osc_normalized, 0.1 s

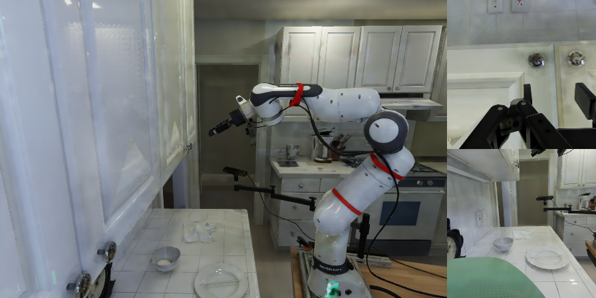R 498 -187 579, 86 10 -50, -12 99 0, 52. Camera 261 850 758, 17 -96 -23, -99 -17 0

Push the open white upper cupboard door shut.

done
